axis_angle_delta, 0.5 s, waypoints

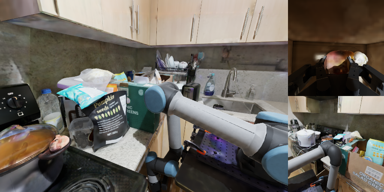R 373 147 67, -33 20 -92, -17 95 26, 46. Camera 220 575 885, 50 -81 -31, -85 -53 1

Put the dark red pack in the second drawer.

position: 0.0 -0.1 0.0; rotation: 0.72 -0.65 0.23 0.2; gripper: 7.0
